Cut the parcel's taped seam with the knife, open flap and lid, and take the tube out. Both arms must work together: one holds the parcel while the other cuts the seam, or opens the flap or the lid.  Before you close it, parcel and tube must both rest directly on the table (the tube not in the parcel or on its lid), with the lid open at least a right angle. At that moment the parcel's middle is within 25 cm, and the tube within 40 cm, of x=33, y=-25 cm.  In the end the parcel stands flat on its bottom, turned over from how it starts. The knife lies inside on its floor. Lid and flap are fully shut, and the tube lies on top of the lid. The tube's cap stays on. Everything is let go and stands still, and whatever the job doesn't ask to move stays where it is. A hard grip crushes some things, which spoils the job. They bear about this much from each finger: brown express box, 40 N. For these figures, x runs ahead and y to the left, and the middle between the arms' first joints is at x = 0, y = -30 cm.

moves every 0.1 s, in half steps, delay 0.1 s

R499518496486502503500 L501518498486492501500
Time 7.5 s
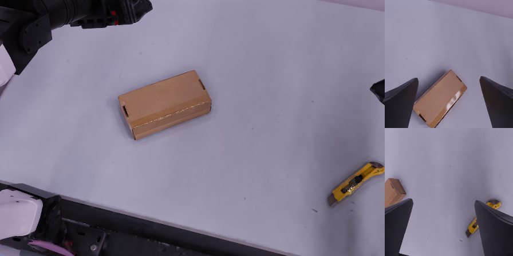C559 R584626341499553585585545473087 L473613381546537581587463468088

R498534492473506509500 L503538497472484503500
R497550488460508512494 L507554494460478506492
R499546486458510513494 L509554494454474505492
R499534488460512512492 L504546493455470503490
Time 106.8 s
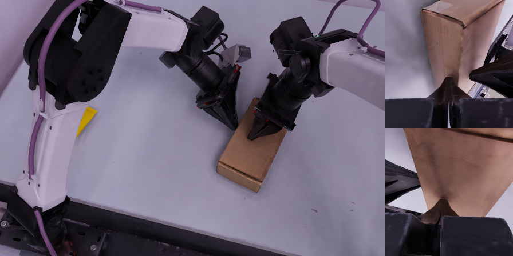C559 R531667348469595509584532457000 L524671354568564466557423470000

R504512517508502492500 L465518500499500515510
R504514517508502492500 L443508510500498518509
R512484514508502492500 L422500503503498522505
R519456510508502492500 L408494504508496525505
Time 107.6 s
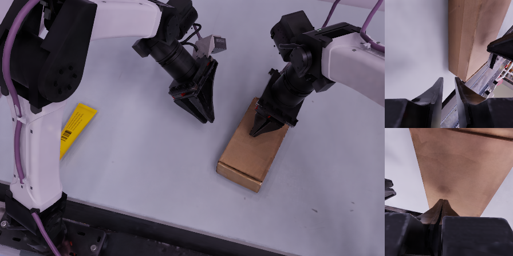C559 R533664348471595510585530456007 L508666355562573471565431468019

R588416457505500497519 L388526470507500535507
R591434444501498496518 L388524472509498535507
R590450432497496497513 L388520472509498535505
R567464444495494497500 L416522476507500529500
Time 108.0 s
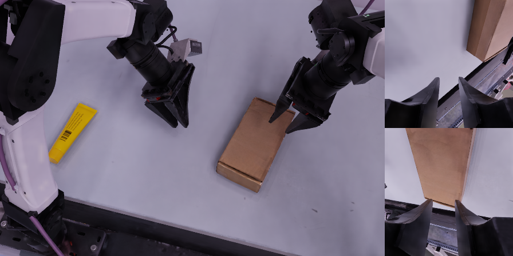C559 R544653345472595515584532455032 L493665352554580475573440467028

R567462444498494499518 L416522476505500528507
R567460444498492500518 L411524475505500530507
R577454436498492500513 L395524468504498532505
R561456446498494500500 L414520476503500528500
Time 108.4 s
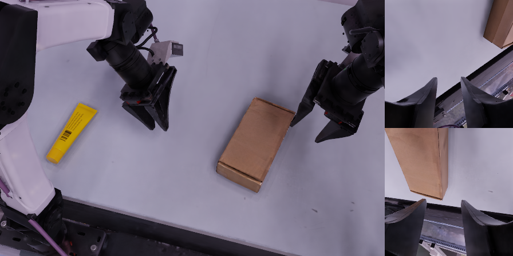C559 R555650340474595514584530455049 L483664350548586480578448465034

R535466458500492502500 L413518474503500530507
R510480465499492502500 L408520471501502531507
R499486469497492503500 L392522465502500534505
R500486473497494503500 L383518467503498536507
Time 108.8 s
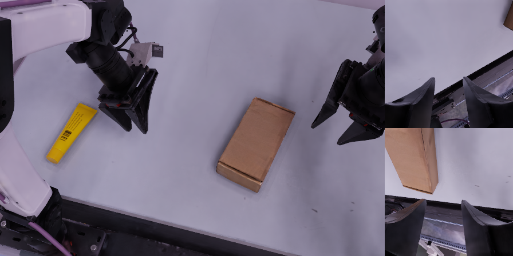C559 R561647338474595515584530455050 L472664348541590485582457464040

R499484478499494502500 L383516467505498536507
R499484478 L387518468503500536505
R500484482 L385522475501500539507
R499486486 L388526482502500541506
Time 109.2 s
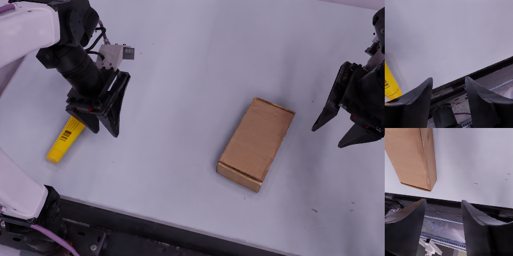C559 R561646336473595513585530456050 L457662346531595492588468465048

R500494492 L396528487502502541505
L422528486498502533500
R500504500 L435526494498502532506
R500504502 L444528499497500530505
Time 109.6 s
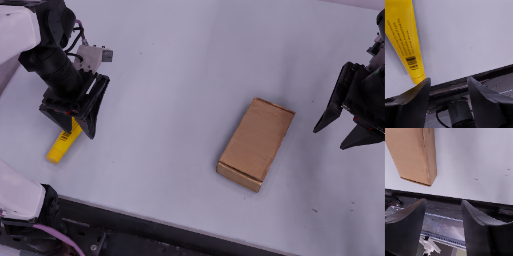C559 R561645334473595513585530457050 L445663347519598497591481464054

R500504502 L445528501499500527500
R500502502 L448530505498498525500
L453530503499498523500
L460530504498498523500
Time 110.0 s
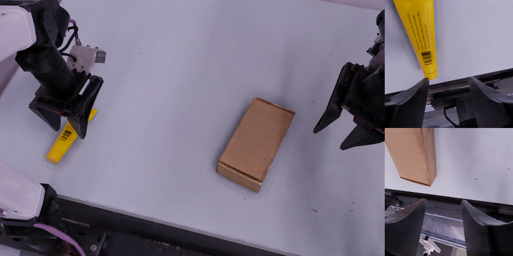C559 R561645334473595513585530457050 L440664348512599498593488464057

L462530503497498521500
L464530503497498521500
L464530503497498519500
L467530500496498517500
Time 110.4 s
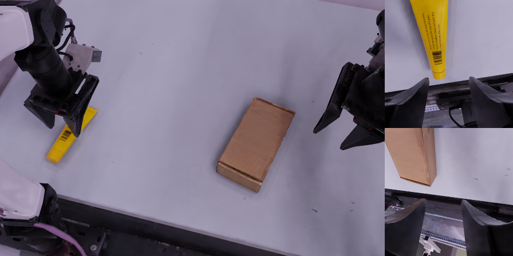C559 R561645334473595513585530457050 L437664349507600501593493465057

L472530497494498516500
L478530493493498514500
L482528492493498512500
L483528490493498512500
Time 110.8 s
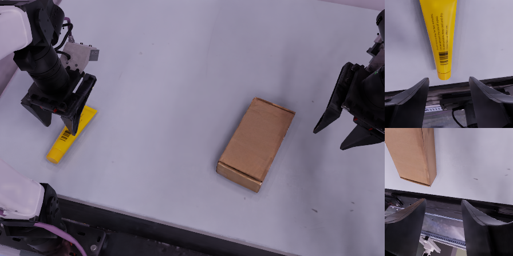C559 R561645334473595513585530457050 L435664350505600502593496465057

L483528490491498513500
L485524491492498510500
L491516496496498507500
L496506501
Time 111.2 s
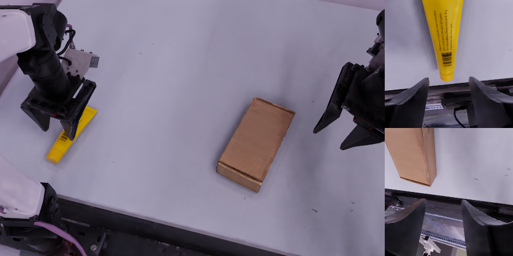C559 R561645334473595513585530457050 L433667349501600498594498465057

hold
hold
hold
hold
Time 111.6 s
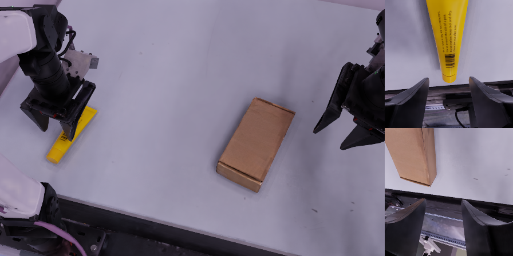C559 R561645334473595513585530457050 L433668349499600499594500465057

hold
hold
hold
L500520500500500498494
L500540502500500500494
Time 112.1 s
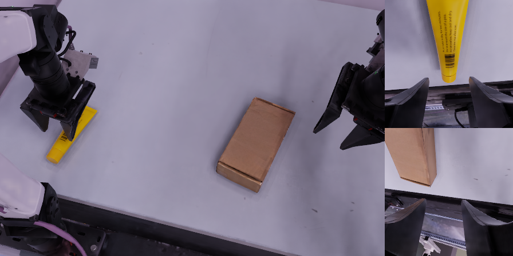C559 R561645334473595513585530457050 L433668349499600499594500466057

L502560501500502500488
L502570508500502500492
L501556514504502499494
L500540518506500499500
